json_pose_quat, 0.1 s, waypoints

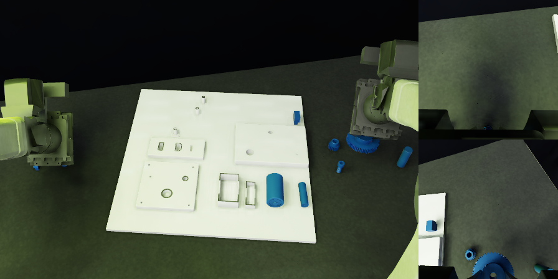R 377 -391 79, 61 -24 -75, -37 -93 0, 29. L 474 205 19, 64 -11 -76, -17 -99 0, 31. Camera -131 12 717, 65 -12 -75, -19 -98 0
{"right": {"position": [0.377, -0.391, 0.079], "rotation": [0.067, 0.920, -0.176, 0.344], "gripper": 0.029}, "left": {"position": [0.474, 0.205, 0.019], "rotation": [0.030, 0.935, -0.078, 0.345], "gripper": 0.031}}

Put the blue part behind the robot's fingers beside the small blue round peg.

{"right": {"position": [0.367, -0.406, 0.068], "rotation": [0.077, 0.906, -0.186, 0.372], "gripper": 0.000}, "left": {"rotation": [0.027, 0.935, -0.076, 0.346], "gripper": 0.032}}
